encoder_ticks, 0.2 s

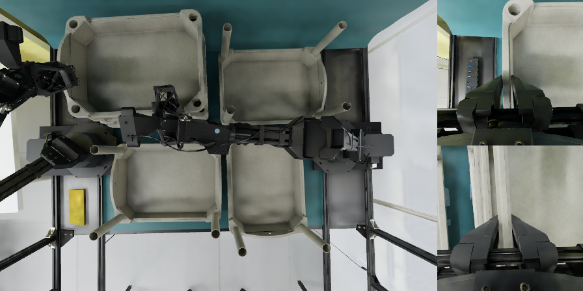R joints -4 40 -53 -20 74 -10, 108 158 235, 36 48 -80, 91 0 42, 9. L joints 51 -47 35 21 74 -43, 208 389 285, 58 -3 -81, 3 -100 6, 13. Camera -14 5 857, 3 -3 -100, -2 -100 3
2007,2501,1450,1821,2886,1940,9,2629,1508,2442,2286,2893,1559,13

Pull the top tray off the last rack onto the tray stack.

2005,2456,1562,1810,2798,1972,0,2593,1522,2446,2317,2902,1526,0
